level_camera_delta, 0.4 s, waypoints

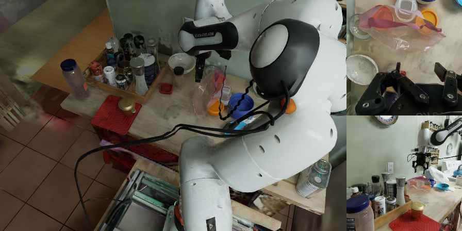R 106 696 714, -2 100 3, -15 2 -99, 74. Camera 878, 0 81 58, 100 0 0

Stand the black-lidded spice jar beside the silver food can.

R422548603496504498510
